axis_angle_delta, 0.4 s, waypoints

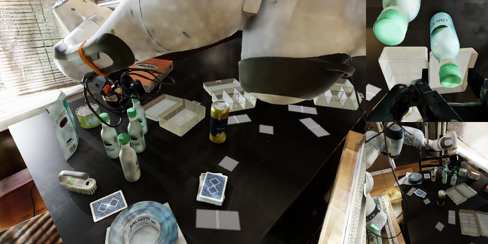R 733 60 155, -3 -41 -91, 100 -5 -1, 56. Camera 195 495 546, 49 -63 -60, -80 -60 -3

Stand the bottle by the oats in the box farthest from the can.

position: 0.1 0.0 -0.3; rotation: 0.78 -0.63 -0.04 1.1; gripper: 5.6
